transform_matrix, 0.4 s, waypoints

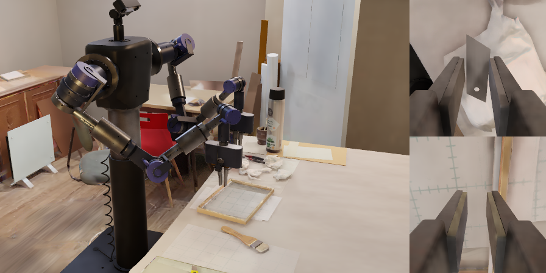R 433 -69 61, 0 -1 -100, -99 15 0, 13. L 392 287 88, 0 0 -100, 95 -30 0, 17. Camera 943 -1674 876, -32 88 -34, 94 34 0
right matrix: -0.150 -0.989 0.000 0.433 -0.989 0.150 -0.007 -0.069 0.007 -0.001 -1.000 0.061; gripper: 0.013
left matrix: 0.305 0.953 0.001 0.392 0.953 -0.305 -0.002 0.287 -0.002 0.002 -1.000 0.088; gripper: 0.017

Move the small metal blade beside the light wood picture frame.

right matrix: -0.149 -0.989 0.000 0.433 -0.989 0.149 -0.007 -0.069 0.007 -0.001 -1.000 0.060; gripper: 0.012
left matrix: 0.231 0.973 -0.001 0.367 0.973 -0.231 -0.001 0.126 -0.001 -0.001 -1.000 0.088; gripper: 0.000
